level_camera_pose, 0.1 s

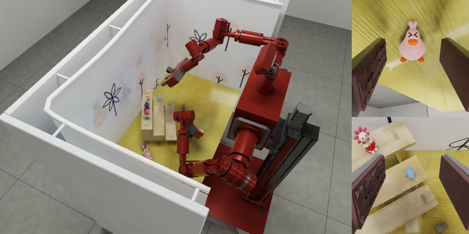R -56 1020 1000, -56 79 27, 44 1 90, 43. L 140 1260 832, 44 85 28, -54 0 84, 44. Camera 1302, 0 80 59, 100 0 0
R486755500444579527544501590043 L535815458544585528446500584044

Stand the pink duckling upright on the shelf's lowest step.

R486755500444579527544501590044 L537819460543586528445500584043
